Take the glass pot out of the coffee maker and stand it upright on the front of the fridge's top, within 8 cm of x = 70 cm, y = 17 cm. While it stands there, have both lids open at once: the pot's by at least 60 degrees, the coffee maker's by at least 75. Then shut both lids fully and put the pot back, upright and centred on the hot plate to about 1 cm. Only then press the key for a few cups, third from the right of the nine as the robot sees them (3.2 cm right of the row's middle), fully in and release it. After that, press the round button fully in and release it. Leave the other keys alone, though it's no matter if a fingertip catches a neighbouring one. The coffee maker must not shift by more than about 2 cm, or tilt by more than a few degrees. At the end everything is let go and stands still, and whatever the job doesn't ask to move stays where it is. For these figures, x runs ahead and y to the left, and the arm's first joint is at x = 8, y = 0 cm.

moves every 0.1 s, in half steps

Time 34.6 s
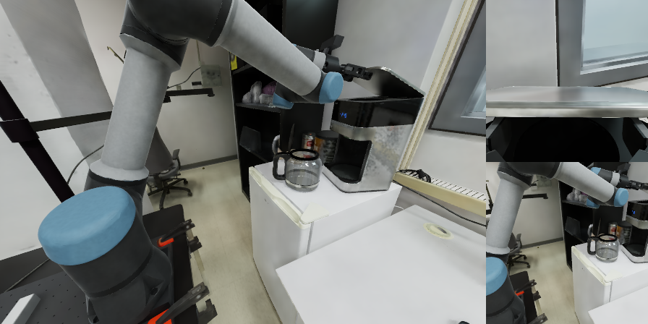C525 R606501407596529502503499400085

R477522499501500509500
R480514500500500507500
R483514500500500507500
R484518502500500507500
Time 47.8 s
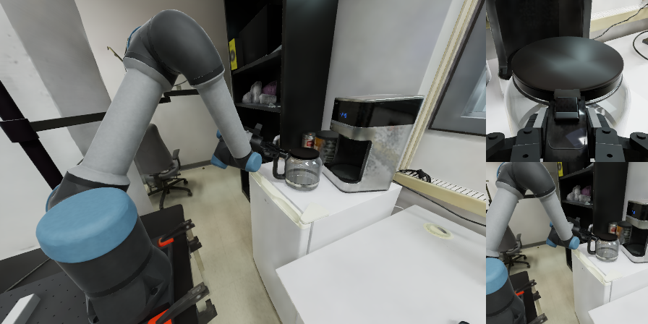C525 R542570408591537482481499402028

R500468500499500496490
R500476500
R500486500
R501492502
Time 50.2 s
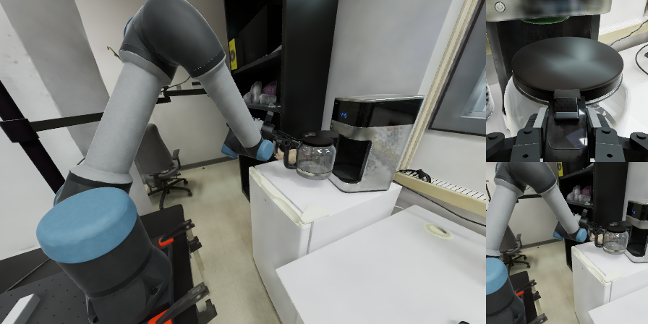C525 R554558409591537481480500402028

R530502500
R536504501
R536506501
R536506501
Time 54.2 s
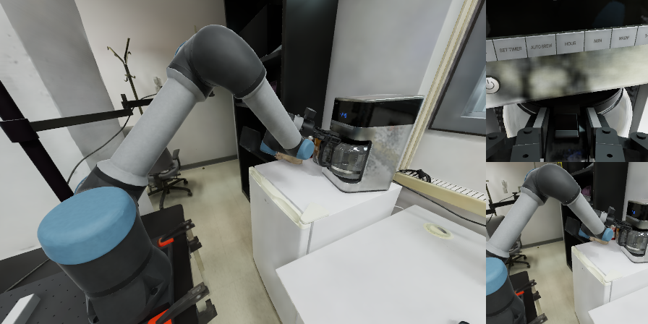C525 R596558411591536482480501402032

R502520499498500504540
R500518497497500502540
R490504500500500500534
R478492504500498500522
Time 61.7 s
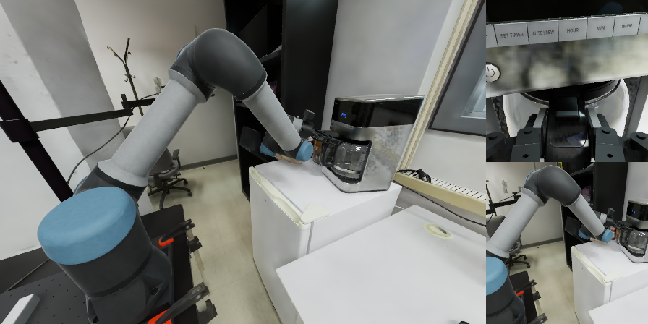C525 R596560411592536481480500402028

R500504497
R500504497
R500504497
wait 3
R500500500500500500540
R500500500500500500540
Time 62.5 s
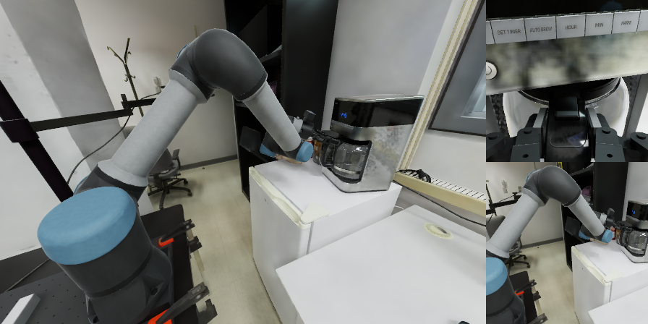C525 R596560411591536481480500402028

R500500500500500500540
R500500500500500500540
R491494501498500501534
R481488504500498503522
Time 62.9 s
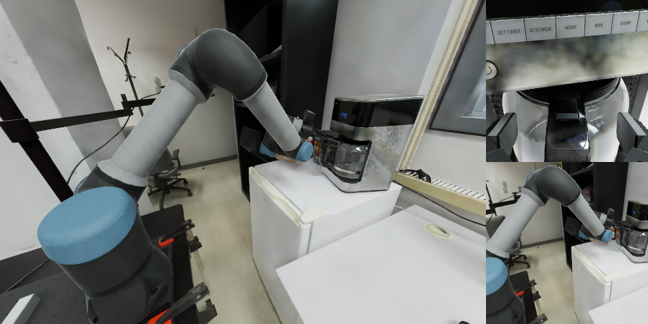C525 R596560411591536481480500402076

R472482506501498502509
R476484505
R478482501500496500500
R479478498500494500500
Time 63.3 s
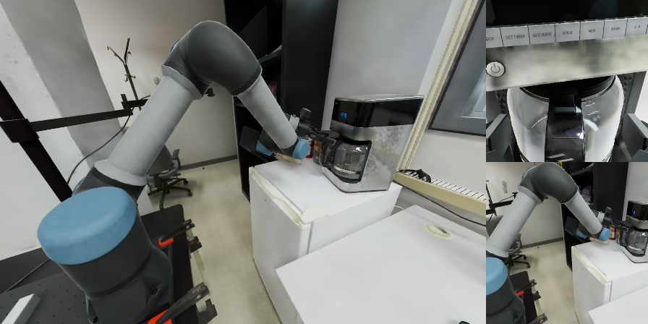C525 R591557411591537483481500402085

R480470492500488500500
R483468490500486500500
R485468486500484500500
R485468486500486500500
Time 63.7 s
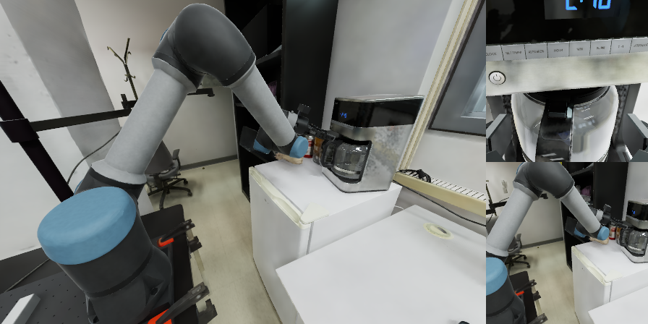C525 R588553409592537490490500401085

R485468486501486502500
R485468486501486502500
R490478490500490500500
R496488495
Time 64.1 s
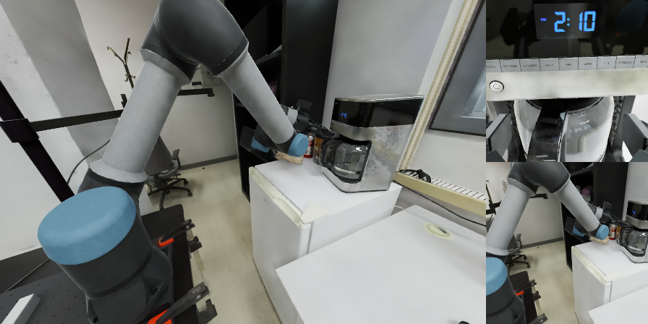C525 R586549407593537497497500400085

R500496500
hold
hold
R506492505500490500500
R515484511500480500500
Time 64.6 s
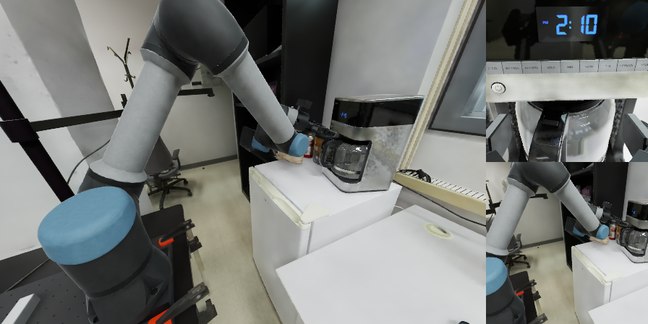C525 R587548408593537500500500400085

R522478514500472500500
R518482511500478500500
R519484509500482500500
R519484509500484500500
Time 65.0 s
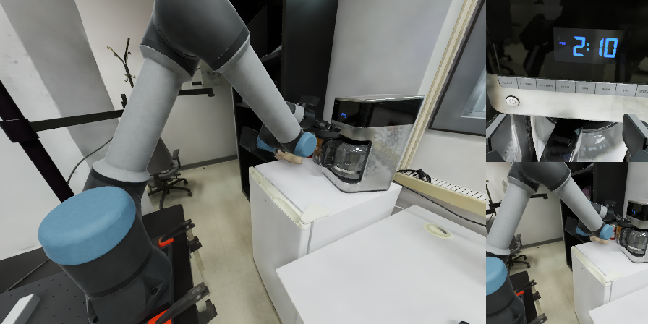C525 R590545410592537513514500401085

R516486505500488500500
R510490503
R506494501
R507494500
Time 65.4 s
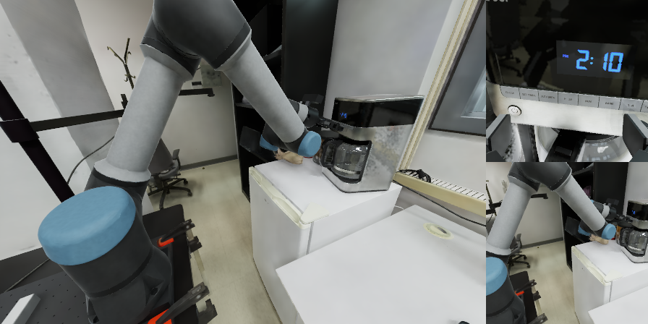C525 R592544410591538516518500402085

R507496500
R507498500
R507500503
R507500503
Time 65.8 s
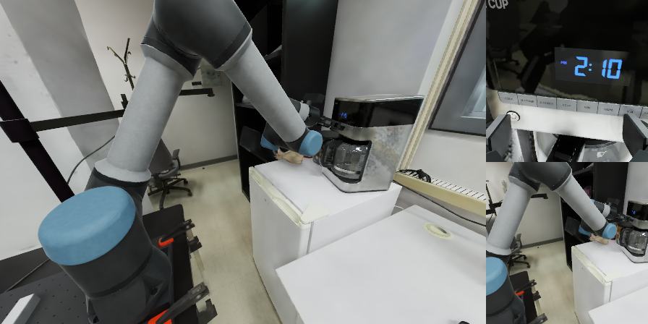C525 R593543410591537516518500402085

R507502503
R507502500
R507502500
R506502501
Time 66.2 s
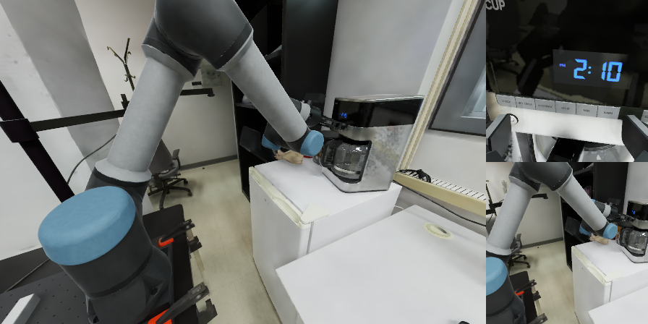C525 R594544410591537516518500402085

R504502502
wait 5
R491500501
R483502500500502500500
R482502499
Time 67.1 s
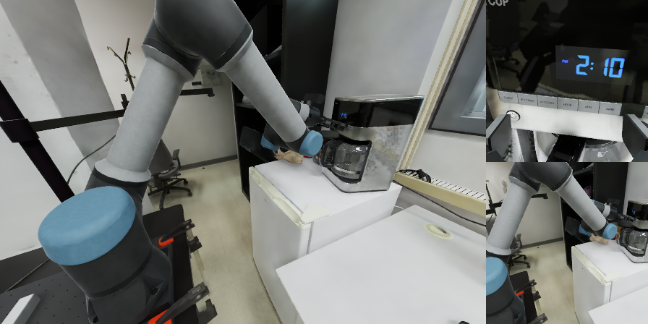C525 R593544410591538516517500401085

R487506499500514500500
R493508500500522500500
R494512502500528500500
R496510501500520500500
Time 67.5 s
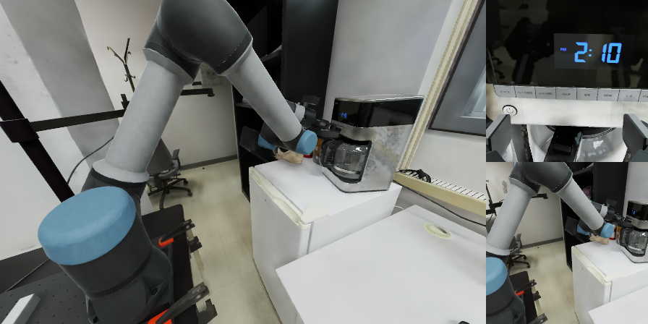C525 R592546410593538504505499400085

R497510502500518500500
R497510502500518500500
R497512502500518500500
R496510501500516500500
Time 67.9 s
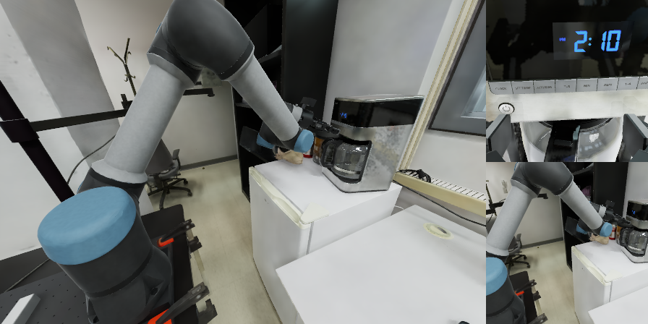C525 R591547410593538494494499400085

R498510501500514500500
R498508501502514499500
R501506502502510499500
hold
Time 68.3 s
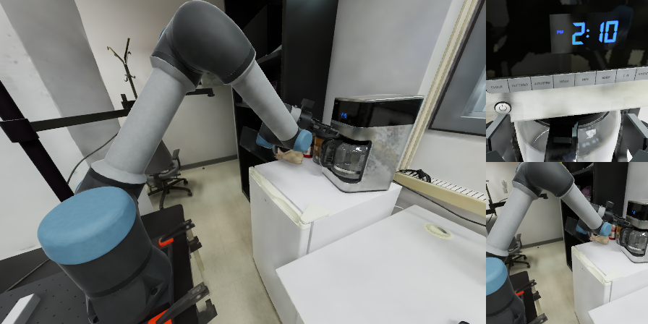C525 R592549410592537488487500401085

R503502500500504500500
R503504500
R503504500
R501502502
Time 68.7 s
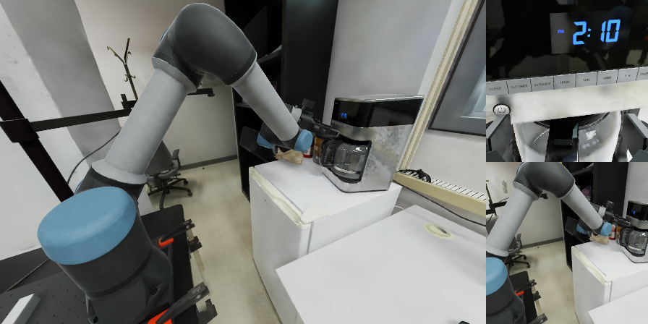C525 R592549410592537486485500401085

R503500500
R504500502
R506502501
R506502501
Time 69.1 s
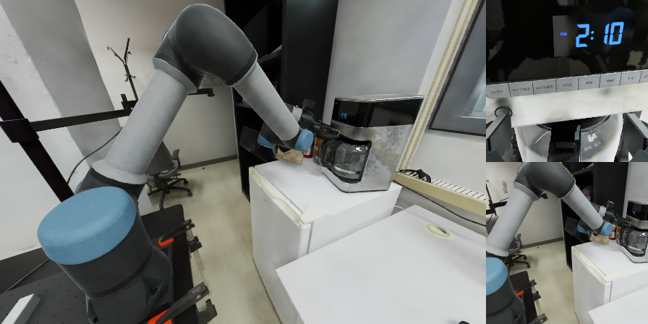C525 R593549411592537486485500401085

R504502499
R506502498
R503500498
hold
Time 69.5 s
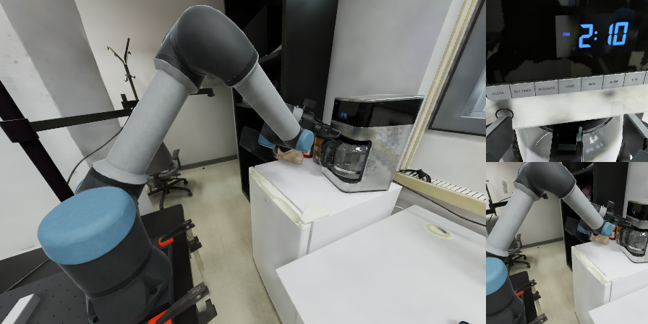C525 R594549411592537487486500401085

hold
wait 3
R443484510
R332454524
R286440525
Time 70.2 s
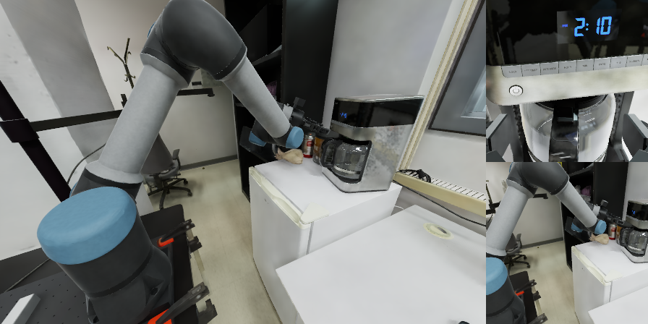C525 R578545413592537486485500401085

R353454515
R454482504
R497498502
R497498502
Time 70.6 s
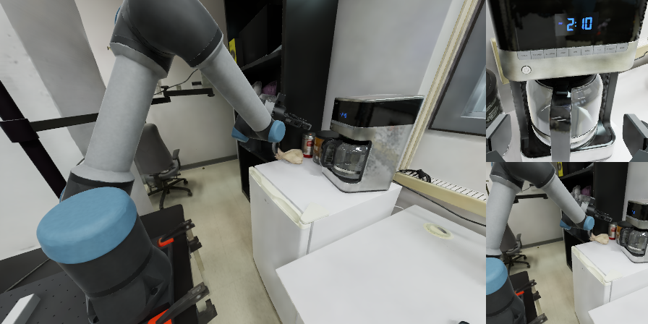C525 R566541414592537486485500401085

R498498504
R498498504
hold
hold
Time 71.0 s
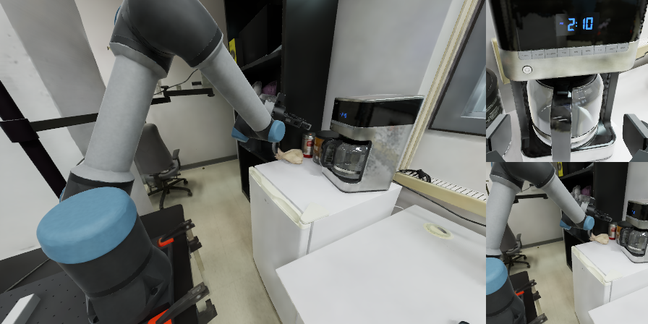C525 R566541414592537486485500401085

hold
hold
hold
hold
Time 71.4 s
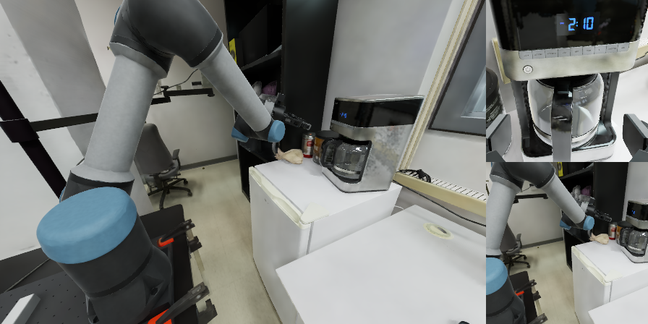C525 R566541414592537486485500401085

hold
hold
hold
hold
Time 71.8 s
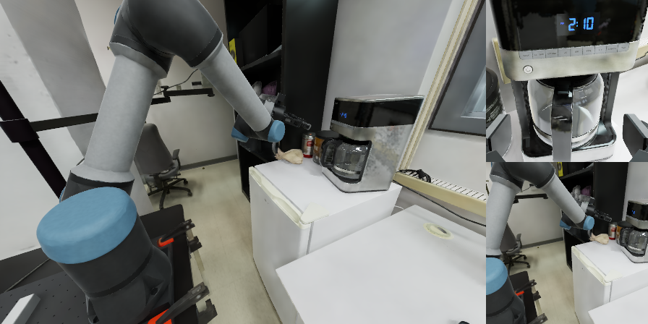C525 R566541414592537486485500401085

done
